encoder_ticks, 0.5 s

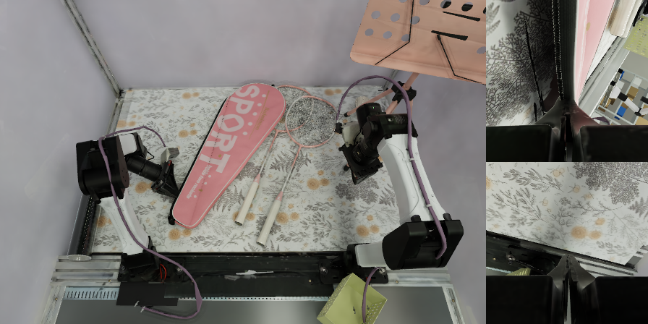R joints 2 80 80 -83 -2 -18, 217 -297 192, 16 6 -99, 35 -94 0, 0. L joints 12 118 68 -71 48 35, 237 245 41, -18 -80 -58, -7 -58 81, 0. Camera -175 -1 955, 51 3 -86, 1 -100 -3
2070,2953,2962,1109,2021,1847,0,2188,3386,2820,1241,2590,2445,0

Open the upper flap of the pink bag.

2070,2953,2962,1109,2021,1847,0,2196,3405,2820,1272,2591,2458,0
